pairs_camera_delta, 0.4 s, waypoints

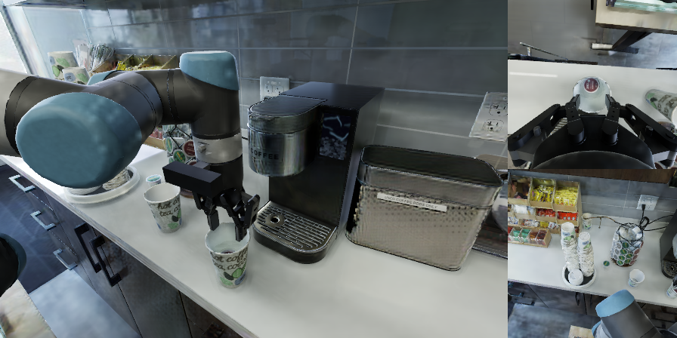R -52 111 473, 3 88 48, -86 -22 46, 53. Camera 457, -3 -88 -48

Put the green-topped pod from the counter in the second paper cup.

position x=-1 y=-26 z=-14 rotation rx=-0.2 ry=+0.1 rz=-0.2 grip=+9
